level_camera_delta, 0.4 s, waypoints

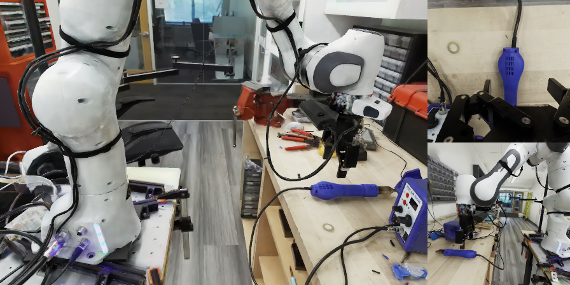R 330 389 637, 1 100 1, -3 -1 100, 88. Camera 481, 1 45 90, 100 -2 0

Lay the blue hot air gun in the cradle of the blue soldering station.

R493570495499499499500
